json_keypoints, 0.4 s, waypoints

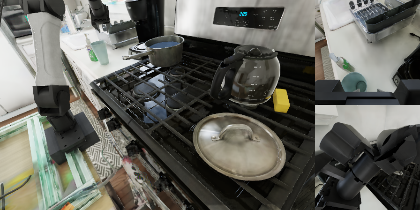R 367 412 187, 28 70 -66, 88 -46 -12, 40. Camera 54 -497 352, 43 66 -62, 78 -62 -12
{"arm": {"points": [333.7, 328.5, 266.5, 340.6, 425.8, 190.6, 392.9, 398.3, 183.4]}}

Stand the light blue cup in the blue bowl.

{"arm": {"points": [337.8, 333.1, 250.7, 341.8, 429.2, 173.0, 394.1, 402.4, 165.2]}}
